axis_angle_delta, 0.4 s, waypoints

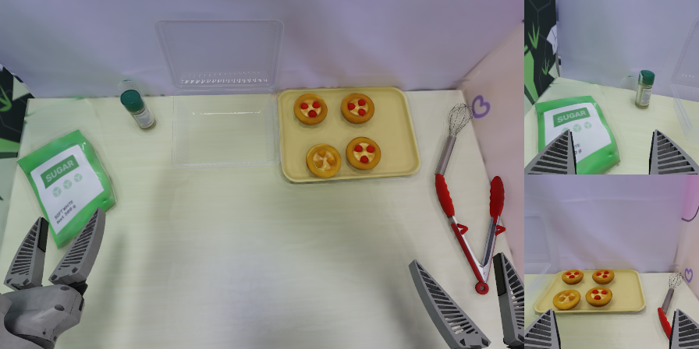R 356 -251 171, 93 2 -36, 2 -100 -2, 119. L 458 322 114, 89 1 -46, 8 -98 15, 84. Camera 361 58 625, 30 -7 -95, -6 -100 6

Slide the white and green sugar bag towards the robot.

right gripper: 11.9
left position: 6.1 5.1 -3.1; rotation: 0.87 0.49 -0.02 7.6; gripper: 6.3
